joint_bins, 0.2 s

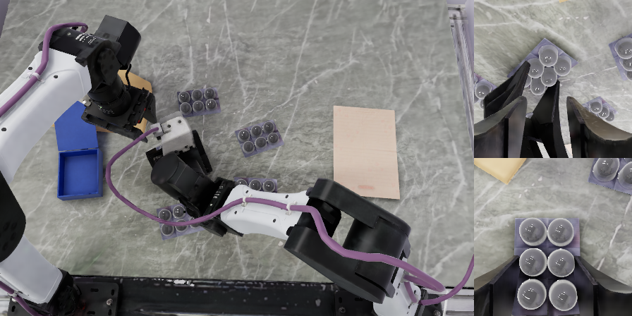R joints 64 121 65 19 30 19, 292 116 32, 76 41 -51, 48 -88 1, 50. L joints -17 105 84 -68 -1 -88, 319 171 114, 4 0 -100, 94 -33 3, 37. Camera 15 -10 833, 33 0 -94, 3 -100 1

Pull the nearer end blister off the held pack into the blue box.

128 128 128 128 128 128 133 124 131 122 136 128 123 110
